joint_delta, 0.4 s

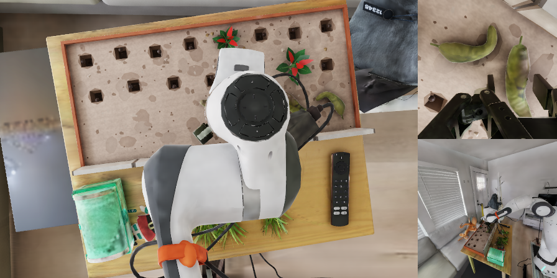R joints 0 12 3 -109 -2 121 -35, 604 39 49, -2 0 -100, -65 76 1, 48. Camera 602 102 777, -6 -5 -100, 0 -100 5

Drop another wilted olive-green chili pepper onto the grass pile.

R500490499479500523505501
